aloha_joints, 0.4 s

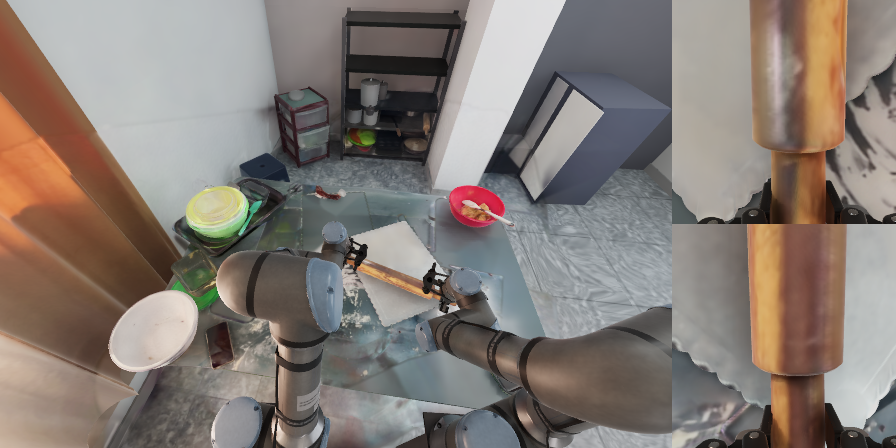R joints -70 -93 -145 -16 76 -49, 444 -328 41, 34 -14 -93, 86 -37 37, 37. L joints -98 -116 -114 -19 84 104, 600 41 42, 34 -14 -93, -86 36 -37, 37. Camera -71 48 992, 67 4 -74, 5 -100 0
[-1.703, -2.018, -1.990, -0.340, 1.471, 1.820, 0.42, -1.213, -1.631, -2.528, -0.276, 1.322, -0.853, 0.42]

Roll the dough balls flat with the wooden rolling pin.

[-1.720, -2.043, -1.884, -0.552, 1.513, 1.816, 0.00, -1.284, -1.650, -2.433, -0.443, 1.420, -0.903, 0.00]
